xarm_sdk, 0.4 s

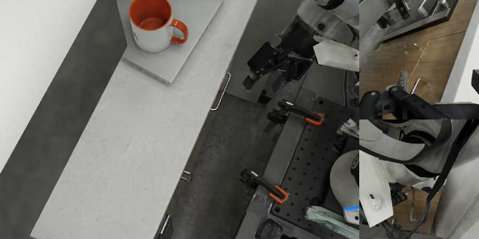R 289 -58 202, 25 66 -71, 60 47 65, 83. Camera 294 311 1058, 13 -27 -95, -90 -43 0
arm.set_servo_cartesian([289.4, -57.6, 202.0, 137.4, -16.4, 142.7])
arm.set_gripper_position(848)

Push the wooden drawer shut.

finish()
